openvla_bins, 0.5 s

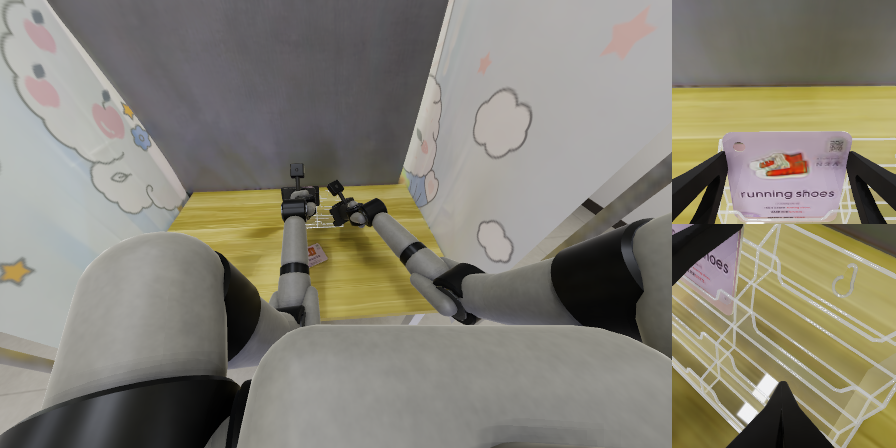R -14 -43 798, -52 0 85, 75 -48 46, 0. L -121 -113 776, -4 -33 94, 100 -4 2, 78. Base. Camera 588, 0 -70 -72

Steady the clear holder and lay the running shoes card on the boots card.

128 128 128 128 128 128 0 126 110 115 121 127 125 212 128 128 128
